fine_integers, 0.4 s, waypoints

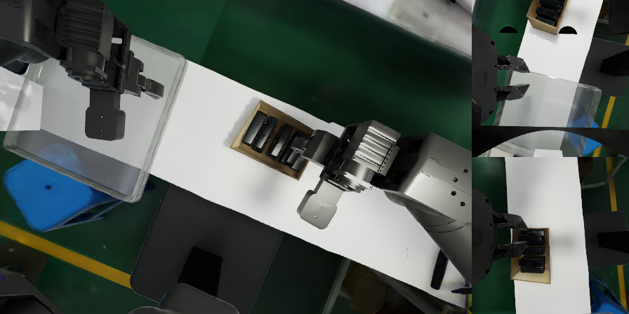R 405 -93 108, -1 0 -100, 8 100 0, 34. L 384 299 142, 0 0 -100, -25 97 0, 34. Camera 358 64 718, -5 -1 -100, 39 -92 -1
40536,-9334,10768,-1304,-31307,62,3379,38438,29950,14200,-4009,31138,13,3400

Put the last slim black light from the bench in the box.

42368,-17337,14005,-5,-31461,33,3386,38437,29962,14190,-3998,31144,2,3396
